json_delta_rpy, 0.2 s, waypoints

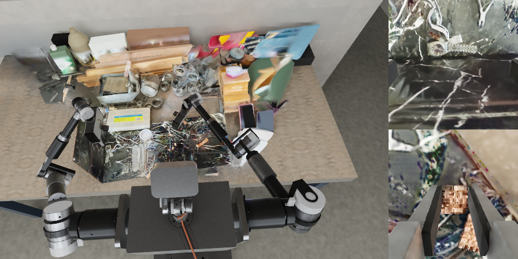R 645 28 22, 22 19 -96, 82 -57 8, 18. L 475 425 199, -2 1 -100, -100 -4 2, 82. Camera -119 -48 1272, 49 -1 -87, -6 -100 -2

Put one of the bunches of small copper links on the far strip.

{"right": {"position": {"x": -1.3, "y": 1.3, "z": -1.5}, "rotation": {"roll": 0.5, "pitch": 0.1, "yaw": -0.1}, "grip": 0.35}, "left": {"position": {"x": 0.0, "y": -0.3, "z": 0.0}}}
